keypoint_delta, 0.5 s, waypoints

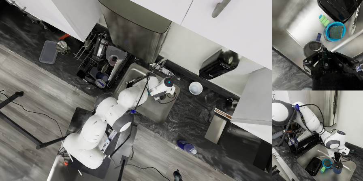R 219 1203 198, 0 100 -1, -35 0 94, 6. Camera 1346, 0 99 16, 100 0 0

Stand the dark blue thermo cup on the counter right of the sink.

R510392493497501505501500494
